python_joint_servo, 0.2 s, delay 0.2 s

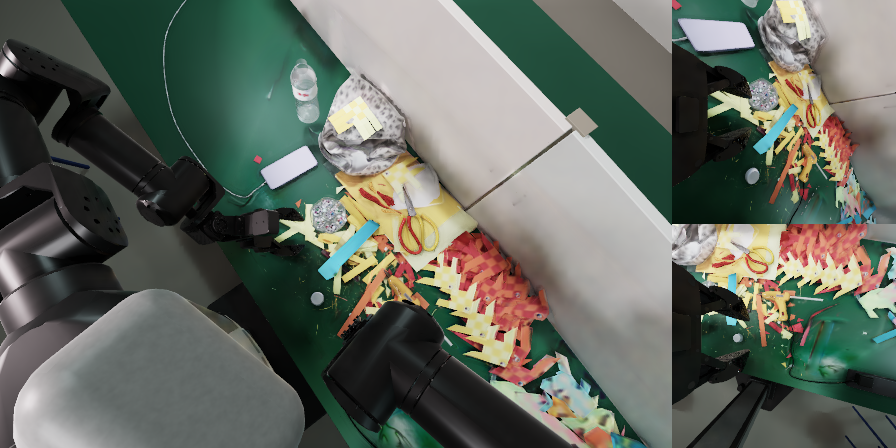R joints -113 -25 112 -134 81 -69 8, 246 -88 194, 0 0 -100, -97 -23 0, 56. L joints -8 83 -67 -140 55 13 39, 271 189 83, 61 -30 -73, -54 -84 -11, 57. Camera 233 -11 940, 14 19 -97, 81 -58 0
right.servo_j([-1.968, -0.438, 1.962, -2.345, 1.411, -1.200, 0.148])
right.gripper.move(0.056)
left.servo_j([-0.141, 1.441, -1.175, -2.436, 0.967, 0.220, 0.681])
left.gripper.move(0.057)

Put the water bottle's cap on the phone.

left.servo_j([-0.084, 1.279, -1.000, -2.496, 0.984, 0.574, 0.619])
left.gripper.move(0.056)
